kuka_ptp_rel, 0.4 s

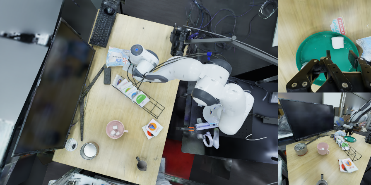R joints -25 34 0 -106 1 140 85, 578 -274 74, -1 0 -100, 93 -36 -1, 44. Camera 526 93 1406, 1 -13 -99, -99 -12 0

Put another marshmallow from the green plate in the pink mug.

PTP_REL {A1 0.08, A2 2.15, A3 0.02, A4 0.30, A5 -0.01, A6 1.86, A7 0.09}
GRIP(43.3)
